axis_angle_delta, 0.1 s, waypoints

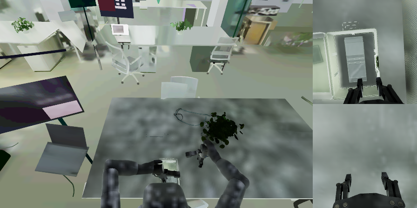R 482 -357 78, 0 0 -100, 100 -3 0, 62. L 338 -61 78, 0 -31 -95, -100 3 -1, 28. Camera -62 54 1358, 70 -3 -71, -2 -100 2

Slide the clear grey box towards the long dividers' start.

right position: 0.0 0.0 0.1; rotation: 0.44 -0.18 0.88 0.6; gripper: 6.3
left position: -1.6 1.7 0.0; rotation: -0.99 0.11 -0.01 4.5; gripper: 2.8
